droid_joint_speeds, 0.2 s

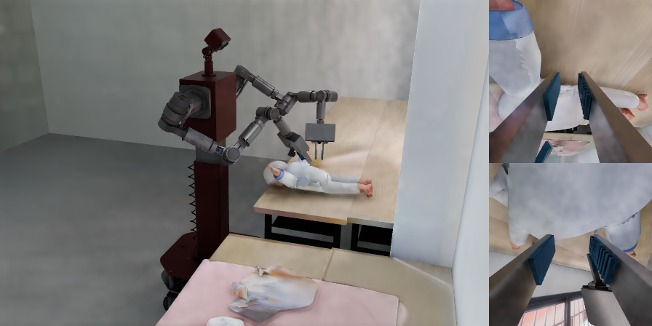R joints 147 -111 45 73 25 -87 12, 449 22 147, 41 46 -79, -74 67 0, 42. L joints -149 -88 132 -53 133 -90 45, 484 166 113, 6 -25 -97, 98 21 0, 22. Torso joints 94. Base. Camera 868 -2043 888, -31 89 -34, 94 33 0

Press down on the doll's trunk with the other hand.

[0.00, 0.00, 0.00, 0.00, 0.00, 0.01, -0.01, 0.46, 0.03, 0.00, 0.00, -0.02, 0.00, 0.02, 0.00, 0.72, 0.000, 0.000, 0.000, 0.00]
